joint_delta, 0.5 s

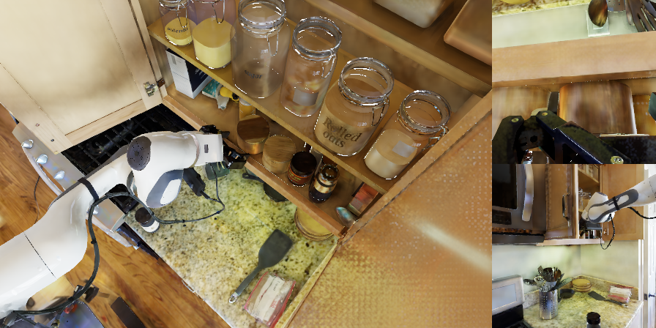R joints -4 14 1 -90 -9 151 13, 804 -44 538, 72 -12 -68, 16 99 0, 88. Camera 463 -385 1361, 34 31 -89, 68 -73 1

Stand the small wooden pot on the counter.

R497558501581504485493499
